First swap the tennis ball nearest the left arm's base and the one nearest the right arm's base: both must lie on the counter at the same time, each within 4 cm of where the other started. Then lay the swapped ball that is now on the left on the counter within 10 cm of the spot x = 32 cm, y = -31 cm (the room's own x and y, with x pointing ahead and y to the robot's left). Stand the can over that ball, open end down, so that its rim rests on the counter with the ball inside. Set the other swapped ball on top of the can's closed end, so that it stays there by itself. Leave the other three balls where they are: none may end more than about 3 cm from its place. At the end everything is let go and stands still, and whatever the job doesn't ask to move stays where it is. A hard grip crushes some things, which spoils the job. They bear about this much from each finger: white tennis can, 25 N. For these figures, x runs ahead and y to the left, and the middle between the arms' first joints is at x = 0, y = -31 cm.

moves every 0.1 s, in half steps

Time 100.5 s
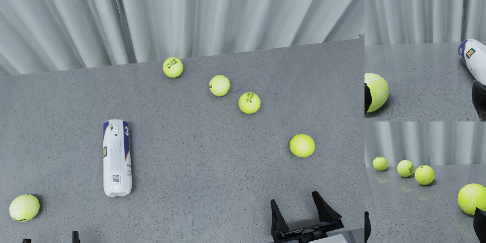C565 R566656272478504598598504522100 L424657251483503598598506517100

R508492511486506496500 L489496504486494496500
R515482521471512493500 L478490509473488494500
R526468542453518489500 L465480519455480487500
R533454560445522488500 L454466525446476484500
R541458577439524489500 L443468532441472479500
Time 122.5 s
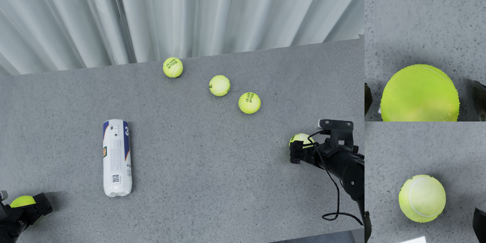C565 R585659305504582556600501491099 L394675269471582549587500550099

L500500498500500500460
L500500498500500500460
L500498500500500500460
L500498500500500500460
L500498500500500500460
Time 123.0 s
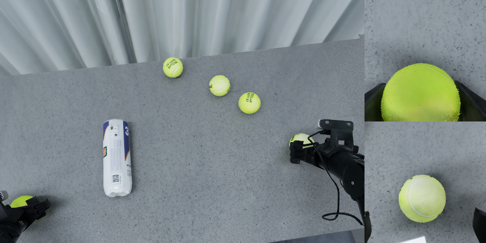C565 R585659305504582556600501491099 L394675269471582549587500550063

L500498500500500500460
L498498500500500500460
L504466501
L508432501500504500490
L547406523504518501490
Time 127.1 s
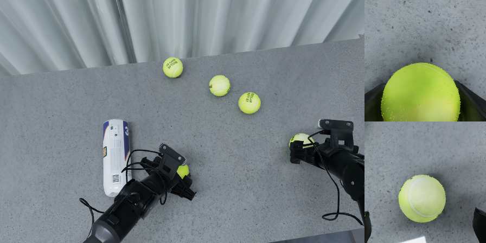C565 R585659305505582556600501491099 L496676293532582547582500443062

L498496502
L499496504
L499496504
L499498504
L499498504
L499498504
L499496504500498500538
L500496502500498500538
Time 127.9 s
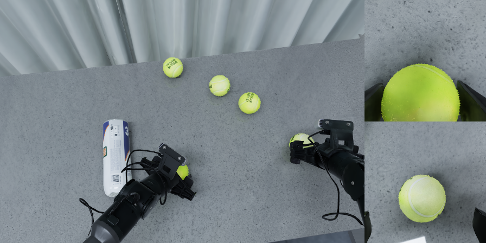C565 R585659305505582556600501491099 L496675293532582547582500443079

L500496502500500500531
L498498500500500500511
L491470491502500502500
L484440483
L457410477498488502500
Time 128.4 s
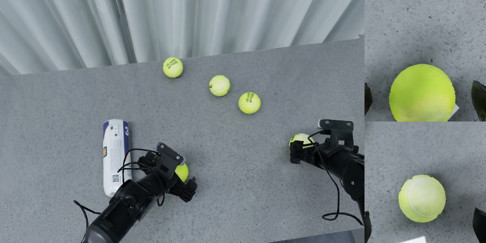C565 R585659305505582556600501491099 L495668292532582548583500444099

L433396474494478501500
L395420488486456502500
L368450504482438501500
L355478510479426503500
L353488508479422503500
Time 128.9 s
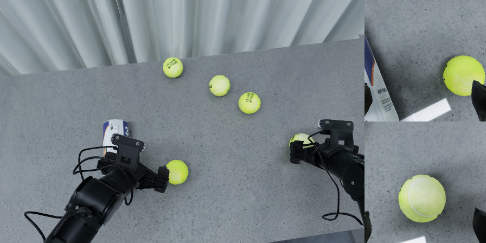C565 R585659305505582556600501491099 L473652292515585550597496477099

L372500501481430505500
L387512497481438507500
L416524493482456509500
L437530490484468510500
L461526492487482508500
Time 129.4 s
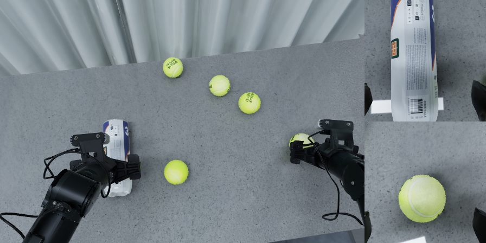C565 R585659305505582556600501491099 L456652291498589545599496512099

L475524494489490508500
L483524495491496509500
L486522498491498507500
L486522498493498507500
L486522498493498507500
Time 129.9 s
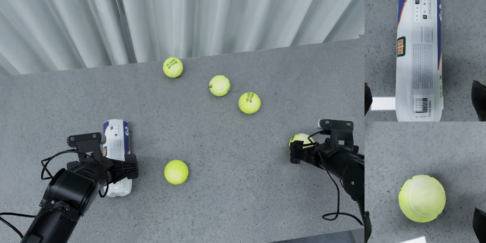C565 R585659305505582556600501491099 L454652291496590544599497514099

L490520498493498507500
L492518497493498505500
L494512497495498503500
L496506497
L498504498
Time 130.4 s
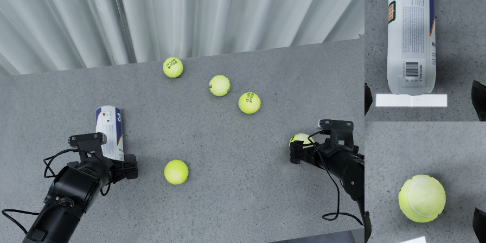C565 R585659305505582556600501491099 L453654291494591542599500515099

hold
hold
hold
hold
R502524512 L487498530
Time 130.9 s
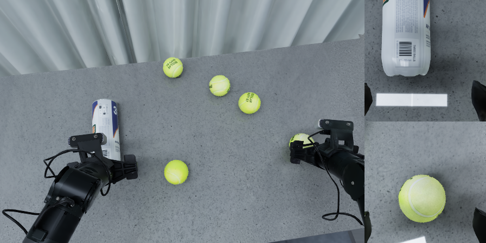C565 R585659305505582557600501491099 L453655291493591541599500515099

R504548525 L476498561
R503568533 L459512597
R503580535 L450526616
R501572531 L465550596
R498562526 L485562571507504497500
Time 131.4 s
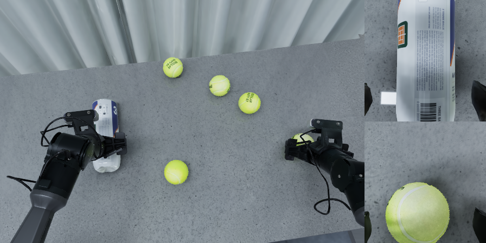C565 R586670310506582556599500490099 L443664308491592538599503517099

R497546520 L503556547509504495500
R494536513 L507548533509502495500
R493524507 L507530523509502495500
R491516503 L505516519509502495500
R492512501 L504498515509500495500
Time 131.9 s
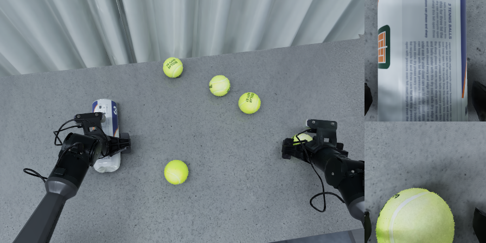C565 R587674312506582557600500490099 L443676312492592538599503515099

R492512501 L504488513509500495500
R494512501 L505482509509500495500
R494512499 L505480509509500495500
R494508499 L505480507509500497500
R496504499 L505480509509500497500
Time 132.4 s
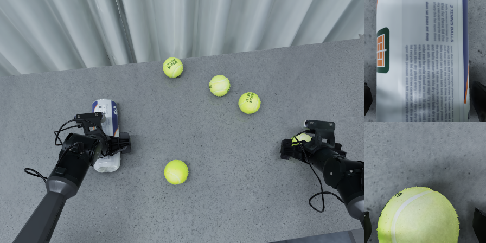C565 R586675312505582557600500491099 L443676313492592538599502515099

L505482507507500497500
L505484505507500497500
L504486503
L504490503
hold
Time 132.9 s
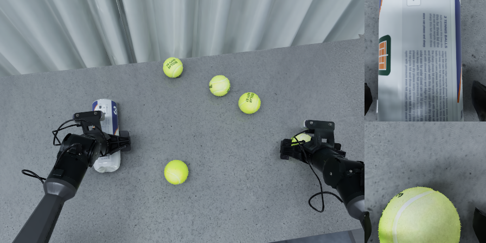C565 R586676312505582557600500491099 L443674314493591541599501515099

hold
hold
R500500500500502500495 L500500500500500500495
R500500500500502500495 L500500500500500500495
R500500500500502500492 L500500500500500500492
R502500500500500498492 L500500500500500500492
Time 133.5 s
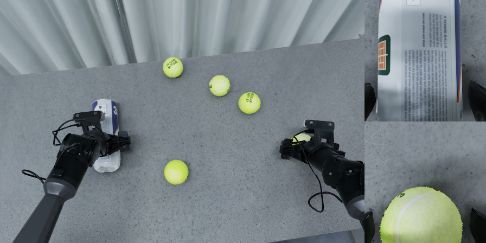C565 R585676312505582557600501490090 L443674314493591541599500515090

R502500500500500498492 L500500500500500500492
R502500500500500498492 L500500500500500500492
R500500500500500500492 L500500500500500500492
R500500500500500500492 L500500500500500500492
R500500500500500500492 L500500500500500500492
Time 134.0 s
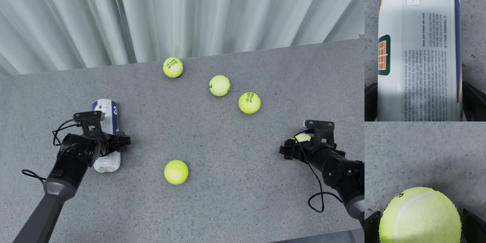C565 R586676312505582557600500490075 L443674314493591541599500515075

R500500500500500500492 L500500500500500500492
R500500500500500500492 L500500500500500500492
R500500500500500500492 L500500500500500500495
R500500500500500500492 L500500500500500500495
R500500500500500500492 L500500500500500500506
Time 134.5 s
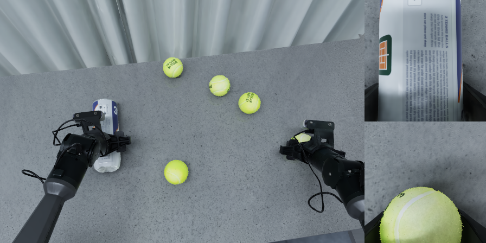C565 R586676312505582557600500490064 L443674314493591541599500515073

R500500500500500500492
R500500500500500500495
R500500500500500500506
hold
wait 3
R496466499 L504468499500498498500
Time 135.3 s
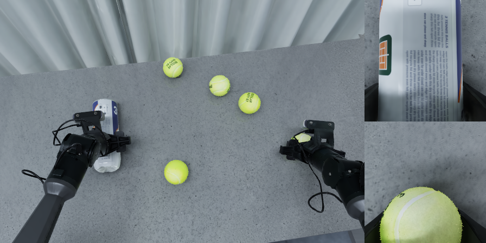C565 R586676312505582556600500490063 L443674314493591541599500515073

R490430498502498500500 L507438497501496496500
R460390498510486500500 L532414489504484476500
R430360497518478499500 L556404480506472458500
R404354491526468500500 L573416475505462444500
R391358483528466500500 L583428474502460438500
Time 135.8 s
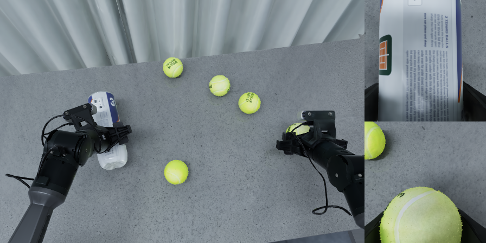C565 R574655312497577564600500504063 L451659311506589545592478532073

R385364472532462503500 L585438475498460435500
R384366466532462505500 L587440475496462435500
R388368452533462507500 L585440475494462434500
R391370445535462509500 L585438475492464432500
R408382441533466509500 L583438474490464432500
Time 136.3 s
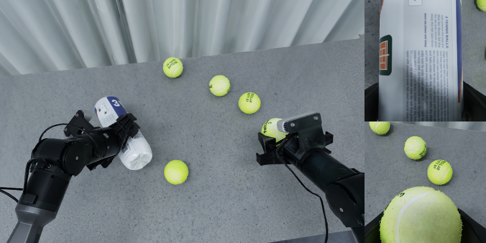C565 R549631304475562574595500532063 L466647306530583548562445557073

R424392442529468510500 L583440474488466431500
R448414456523478510500 L581440476484466431500
R465432466517484509500 L579440476483468429500
R479454481511490506500 L575438475481468428500
R491468493510496503500 L573436475477470428500
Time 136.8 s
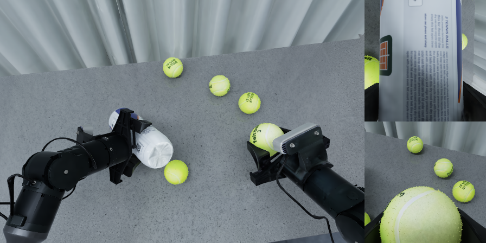C565 R540620296462554575589500545063 L478635301551570550517435574073

R496476499508498503500 L569436474473472427500
R498478502508500503500 L567436474471472427500
R500478502508500503500 L565440474467474428500
R500478502505500505500 L563442473465476428500
R500480502506500503500 L556452476460478431500
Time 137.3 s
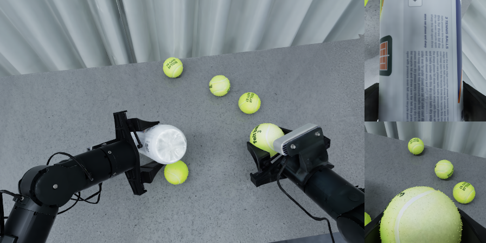C565 R540619296462553576589500545063 L488624295567554550476452584073

R500484502 L552458478458480433500
R500490502 L545476485458482441500
R498494502 L540488488461486450500
R500496502 L535500493466490460500
L531506495469494467500
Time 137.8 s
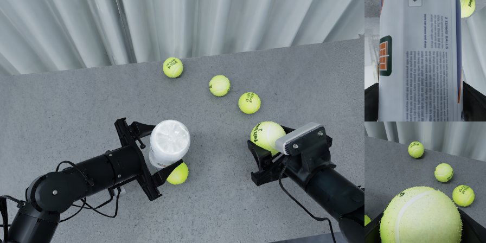C565 R540617296461552576589500545063 L493622292575545549455481587073

L527510496472496473500
L527514498475496476500
L524514500479498479500
L524512502481498481500
L522506501484500483500
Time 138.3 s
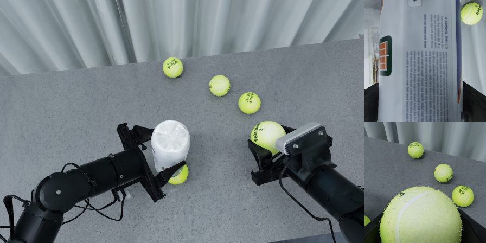C565 R540617296461551577589500545063 L494625291576544547450492587073

L522504501486500486500
L522502501488502486500
L522502501488502486500
L520504501490502488500
L520502501490502488500
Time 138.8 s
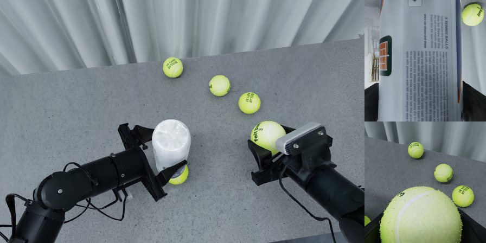C565 R540617296461551577589500545063 L495625292577544547450496586073

L518500501492502489500
L512498500493502491500
L506496499497502495500
L503498496
L503496496
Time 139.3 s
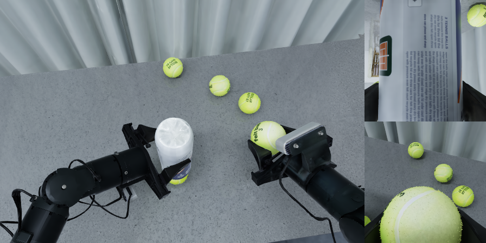C565 R540617296461551577589500545063 L497625292578542545450501586073

L503496496
L503496496
L501498496
hold
hold
hold
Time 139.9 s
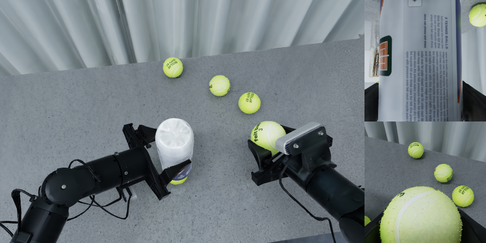C565 R540617296461551577589500545063 L497625292579542545450501587073

hold
L498512498
L498526498502502500500
L498540498
L496546499504500499500
L493548503
L493550505
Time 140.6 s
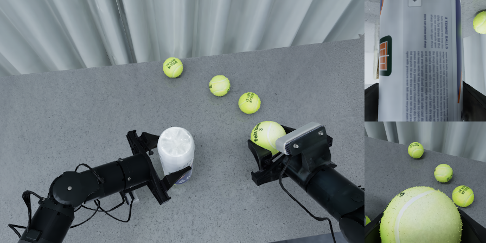C565 R540617296461551577589500545063 L498633290580541543453500588073

L493550505
L495552505
L495554505
L497554504
L498542500
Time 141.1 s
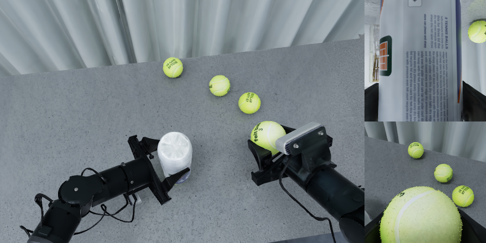C565 R540617296461551577589500545063 L497642292579540546450498587073

L499536496
L499534494
L501536494
L501528492
L501524492
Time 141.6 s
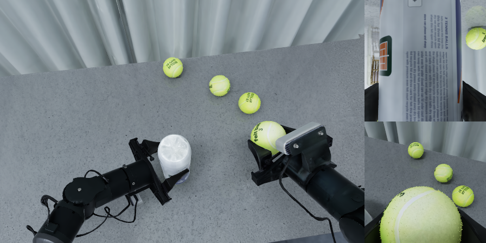C565 R540617296461551577589500545063 L496646293578540547449498586073

L502524490
L502526488
L504524488496504499500
L504522488496506499500
L504522488496506499500
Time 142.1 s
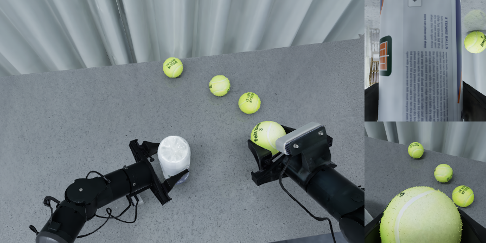C565 R540617296461551577589500545063 L496649293578541548449498586073

L504518486496506499500
L504514486498506500500
L504510486498506500500
L504510486498506500500
L504510484496506499500
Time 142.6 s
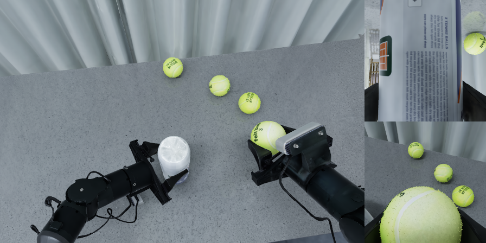C565 R540617296461551577589500545063 L496650293578541548448498586073

L504510484496506499500
L506506487496506497500
L506502489498506498500
L505502491
L503502494
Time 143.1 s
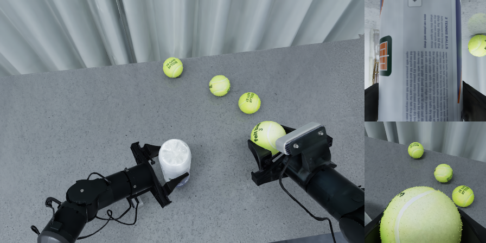C565 R540617296461551577589500545063 L497651292579541546450499587073

hold
hold
hold
hold
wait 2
L498500500500500500527
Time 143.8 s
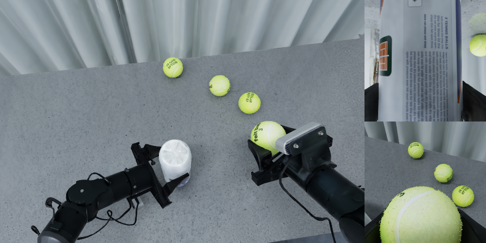C565 R540617296461551577589500545063 L497651291579541545451499587078

L498500500500500500527
L500500502500500500516
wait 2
L500496502
L500496502
R465490505500492500500 L494490499
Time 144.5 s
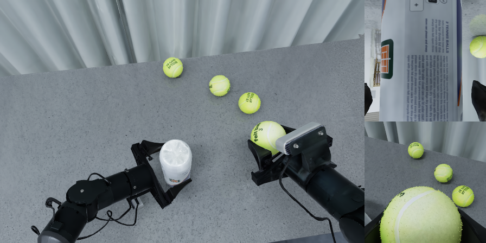C565 R540617296461551577589500546063 L497651291579541545451500587099

R431482512500482500500 L487482494
R385476513500470502500 L479472489
R358480513498464498500 L474462482
R342486500498460498500 L467454477
R340490489498462498500 L461450476
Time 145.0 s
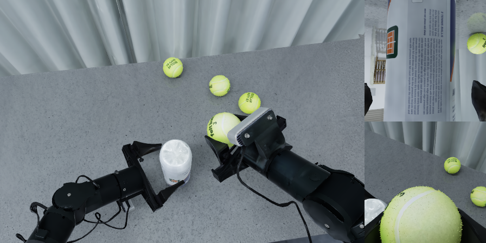C565 R514612297444551565576501565063 L492646288579541545451501587099

R360498478500468498500 L450440472
R379502473500472500500 L442432469504498501500
R417510477502480500500 L436430466
R444516481502488500500 L437432464
R472522488502494500500 L450448472
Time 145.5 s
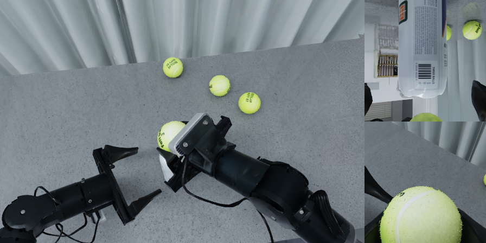C565 R493615293434551554564501577063 L480633281580540545451499587099

R489530492 L463462480
R499532496 L479480495
R503530496 L487492506
R503520494 L492496513
R505512493 L494498515500494500500
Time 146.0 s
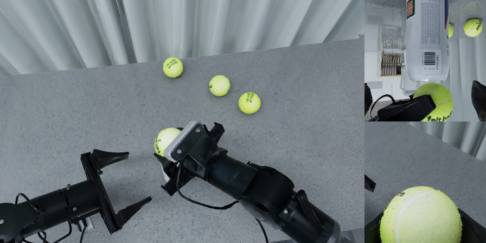C565 R491622293434552554563501577063 L476629277580541543453499588099

R505502493 L496498516500494500500
R507496493 L496498516500494500500
R509496491 L496500516500494498500
R509496491 L496500514
R507496491 L496502512
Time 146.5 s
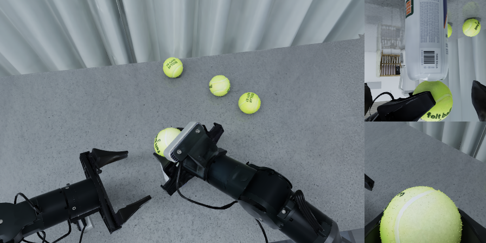C565 R491622293433551554563501577063 L476629278580541544452499588099

R507496491 L499502508
R507496493 L499500506
R505498495
R503498496
hold
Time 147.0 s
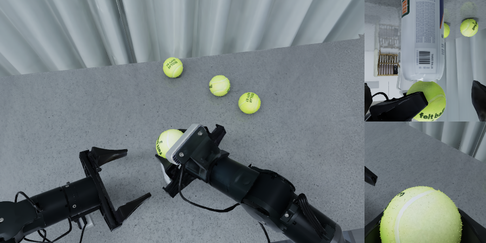C565 R492622293434551554563500577063 L476629279579541545451499587099

hold
hold
R500498500500500500537
R502500500500500500537
R500500500500500500523
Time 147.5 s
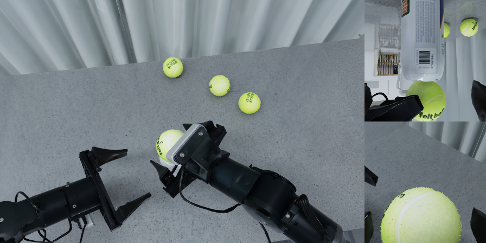C565 R492622293433551555563500577097 L476629279579541545451500587099

R500500500500500500505
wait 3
R505494497
R509488491
R519480485
R523472481
